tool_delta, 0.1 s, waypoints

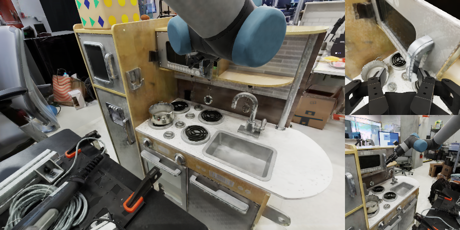R 89 187 623, -20 65 74, 97 0 25, 54. Camera 571, -3 54 84, 100 5 0

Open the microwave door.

R496473491495500504499
